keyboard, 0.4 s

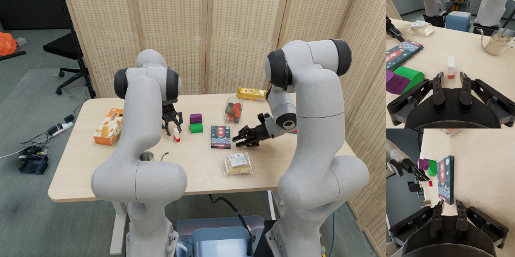R 217 891 875, -83 55 5, 55 84 -3, 33. L -94 894 952, 31 65 -69, -90 -2 -43, 45. Camera 927, 0 68 74, 100 0 0

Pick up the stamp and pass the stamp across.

L> d3 f7 s7
